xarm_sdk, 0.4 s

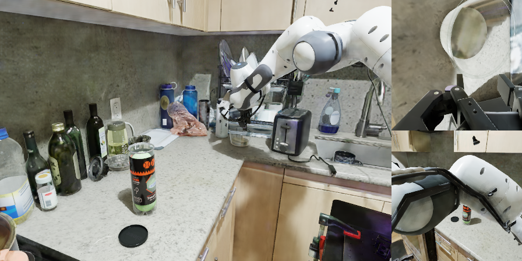R 620 -546 123, 2 -47 -88, 5 -88 47, 47. Camera 211 573 483, 51 -80 -32, -84 -54 1
arm.set_servo_cartesian([620.0, -546.0, 123.0, 152.2, 0.0, 3.0])
arm.set_gripper_position(453)

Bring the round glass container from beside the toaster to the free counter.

arm.set_servo_cartesian([662.4, -516.9, 91.1, 150.2, -1.4, 3.7])
arm.set_gripper_position(405)
